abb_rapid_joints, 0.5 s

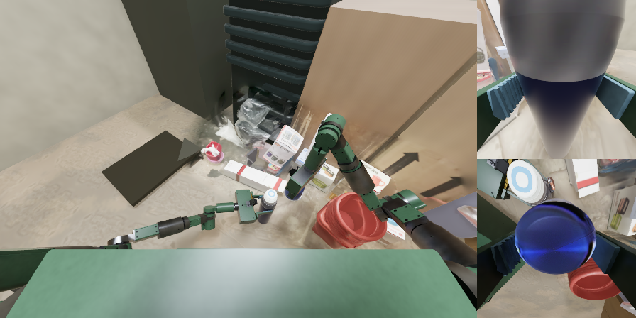R joints 142 -73 -126 -104 54 132 12, 444 -229 383, 0 0 -100, 69 -73 0, 69. L joints -102 -89 159 -57 34 -26 -41, 459 -135 203, 15 -97 -17, -99 -15 0, 75. Torso joints 235. Base. Camera 139 1 972, 62 1 -79, 0 -100 -1
T_ROB_R: MoveAbsJ [141.7,-73.3,-125.7,-104.1,53.5,131.6,11.5], vmax, fine, tool0;
T_ROB_R: g_MoveTo 68.6;
T_ROB_L: MoveAbsJ [-101.7,-88.9,158.9,-57.4,34.2,-25.9,-41.0], vmax, fine, tool0;
T_ROB_L: g_MoveTo 75.0;
Set_torso [234.8];
Set_base [0.0,0.0,0.0];

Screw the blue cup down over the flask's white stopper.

T_ROB_R: MoveAbsJ [148.1,-76.9,-134.1,-106.8,63.3,130.7,26.2], vmax, fine, tool0;
T_ROB_R: g_MoveTo 49.6;
T_ROB_L: MoveAbsJ [-101.7,-88.9,158.9,-57.4,34.2,-25.9,-41.1], vmax, fine, tool0;
T_ROB_L: g_MoveTo 57.9;
